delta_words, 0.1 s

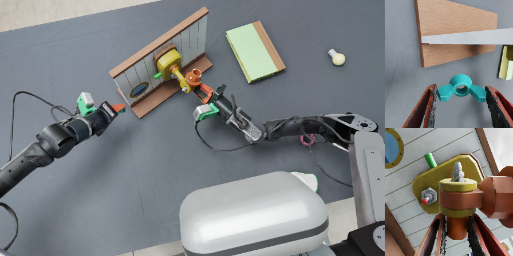R 12 854 372, -76 -9 64, 33 -91 27, 18. L -221 876 291, 42 71 57, 61 -68 40, 43. Camera 1029, 0 96 27, 100 0 0

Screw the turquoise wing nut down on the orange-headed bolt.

R right 0 close 18 L right 41 up 19 away 8 tipnear 2 ccw 6 tipright 11 close 21
